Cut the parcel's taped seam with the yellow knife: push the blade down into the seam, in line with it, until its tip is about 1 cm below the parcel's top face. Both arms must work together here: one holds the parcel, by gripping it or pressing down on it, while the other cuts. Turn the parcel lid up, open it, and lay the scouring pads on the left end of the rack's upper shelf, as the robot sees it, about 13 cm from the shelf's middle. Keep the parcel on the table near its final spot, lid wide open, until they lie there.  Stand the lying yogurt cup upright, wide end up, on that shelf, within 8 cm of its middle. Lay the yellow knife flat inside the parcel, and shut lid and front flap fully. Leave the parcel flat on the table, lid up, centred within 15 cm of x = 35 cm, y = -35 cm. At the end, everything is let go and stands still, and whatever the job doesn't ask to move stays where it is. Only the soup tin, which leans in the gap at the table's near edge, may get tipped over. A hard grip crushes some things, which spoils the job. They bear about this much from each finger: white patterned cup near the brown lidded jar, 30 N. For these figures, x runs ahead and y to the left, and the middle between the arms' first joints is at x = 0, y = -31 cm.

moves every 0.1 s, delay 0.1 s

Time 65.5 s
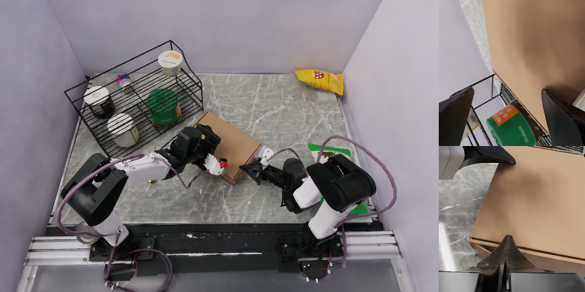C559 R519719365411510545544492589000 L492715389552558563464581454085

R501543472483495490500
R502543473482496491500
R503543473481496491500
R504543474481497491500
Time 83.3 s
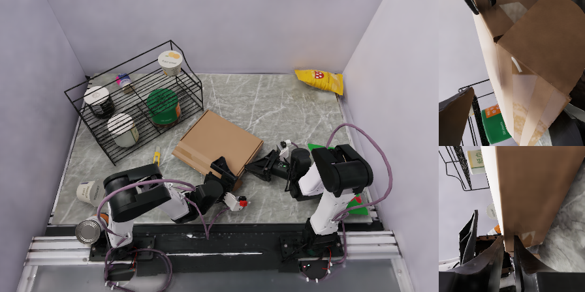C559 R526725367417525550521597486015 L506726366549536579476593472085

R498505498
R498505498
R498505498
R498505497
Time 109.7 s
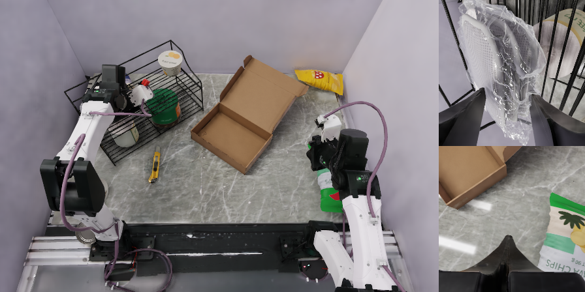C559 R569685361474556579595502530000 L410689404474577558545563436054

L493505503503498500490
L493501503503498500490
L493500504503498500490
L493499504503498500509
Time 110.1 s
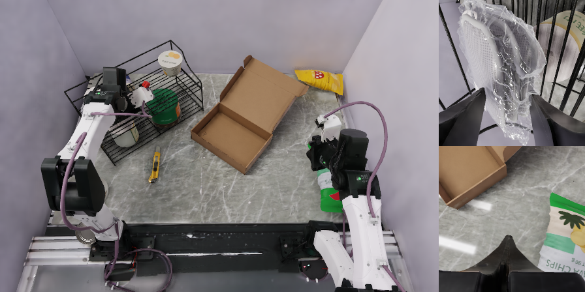C559 R569685361474556579595502530000 L410691404474577558545563436054

L492500504503498500500
L492501504503498500516
L492502504503498500514
L492503503502498500528
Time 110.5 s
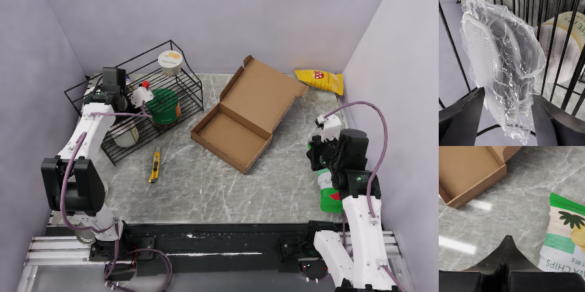C559 R569685361474556579595502530000 L409691404474577558545563437063

L493503503502498500518
L493502503502498500512
L493502503
L493502502
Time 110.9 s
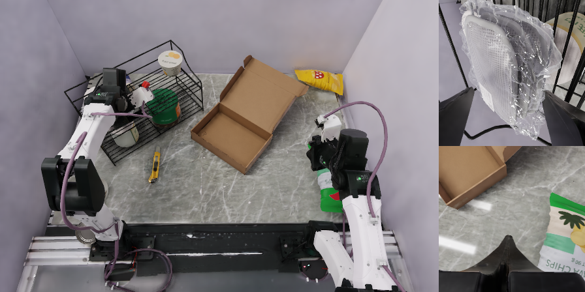C559 R569685361474556579595502530000 L409692405474577558545563437085

L493501502
L494501502
L496499502
L498499502
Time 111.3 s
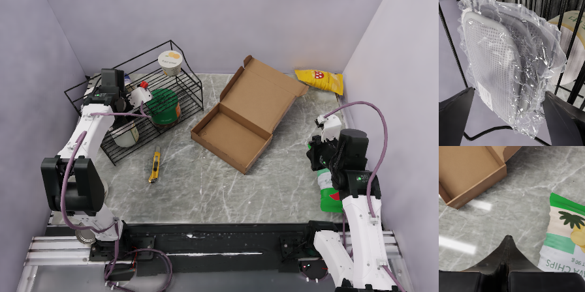C559 R569685361474556579595502530000 L408692405473576559546564438085

hold
hold
hold
hold
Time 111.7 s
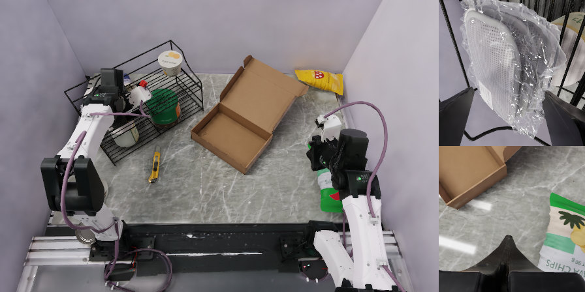C559 R569685361474556579595502530000 L407692405473576559546565439085

L505496490497500500500
L511491480495500501500
L514474473493506503500
L517455468492512506500
L520441460492515502500
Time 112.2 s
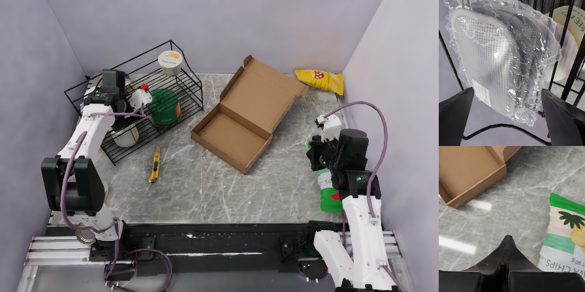C559 R569685361474556579595502530000 L409693402473580554545560434085

L521435454493516497500
L525455434483512483500
L529479416473509472500
L529494410467508467500
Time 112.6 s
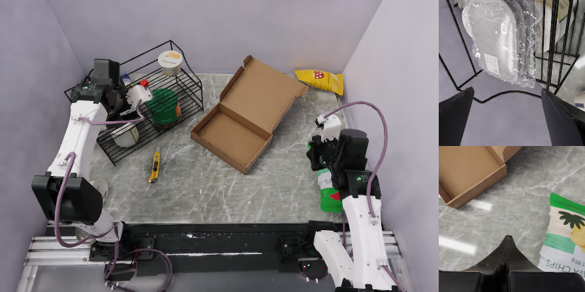C559 R569685361474556579595502530000 L414677392484584552540554426085

L526501407466506466500
L518500422473507468500
L511497439481509469500
L492507439486510482500
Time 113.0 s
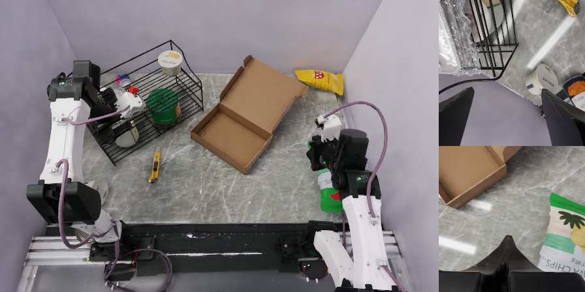C559 R569685361474556579595502530000 L417679372511596527550518415085

L478517434489510493500
L465528430488513501500
L456531431488514504500
L450531444489517505500
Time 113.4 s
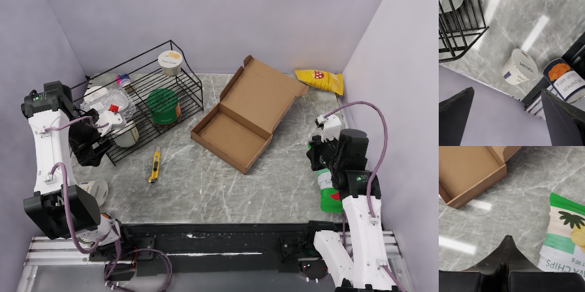C559 R569685361474556579595502530000 L407686355520597515550503414085

L450535453489519506500
L466537477496531509500
L480539498503541512500
L497534502503537507500
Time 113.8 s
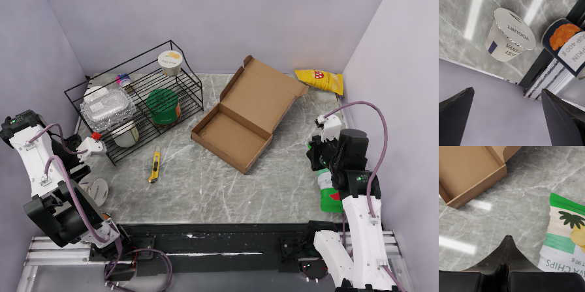C559 R569685361474556579595502530000 L392697342516598506544498410085

L506525497501527504500
L508509495500517502500
L508501495499511501500
L508496495499508500500
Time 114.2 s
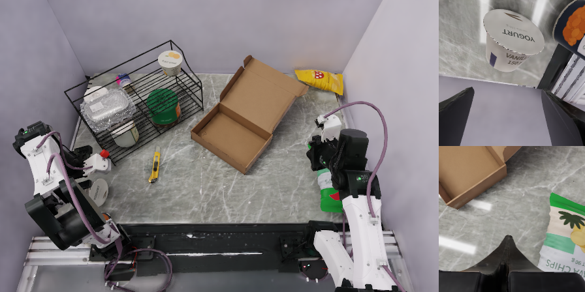C559 R569685361474556579595502530000 L391708342513599503518501402085

L508495494499506500500
L509495493498505499500
L509495492498504499500
L509497492497504498500
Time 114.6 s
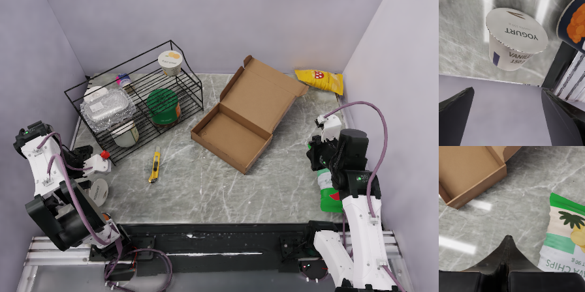C559 R569685361474556579595502530000 L391708343512599504515503401085

L508498492497502498500
L506500493497501498500
L503500496
L501500498
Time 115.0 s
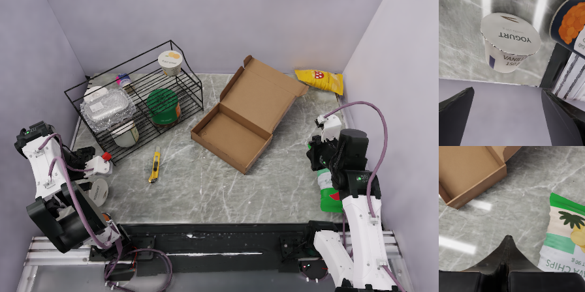C559 R569685361474556579595502530000 L393707341513599502512501401085

hold
hold
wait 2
L492506507501504509500
L485511512503507519500
